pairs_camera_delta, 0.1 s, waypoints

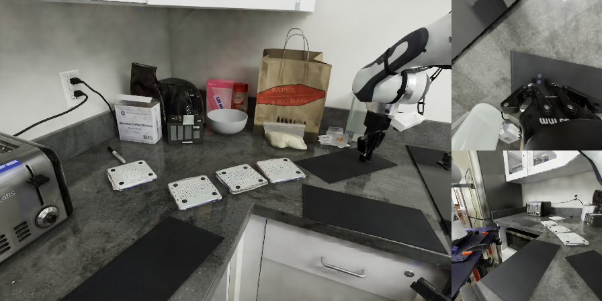R 485 23 927, -3 89 46, -82 24 -52, 28. Camera 447, 3 -89 -46

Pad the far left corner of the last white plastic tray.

position x=-1 y=-4 z=+0 rotation rx=+0.2 ry=+0.0 rz=-0.1 grip=+1
